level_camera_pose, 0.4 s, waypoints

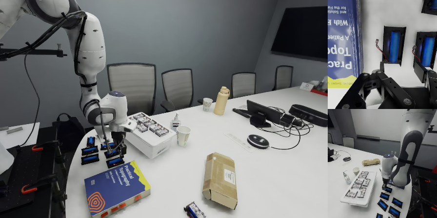R -187 610 656, -1 100 2, -56 -2 83, 61. Camera 664, 4 45 89, 100 -8 0
R453652414499600502444498583061

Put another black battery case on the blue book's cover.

R453651412499600500449500586060
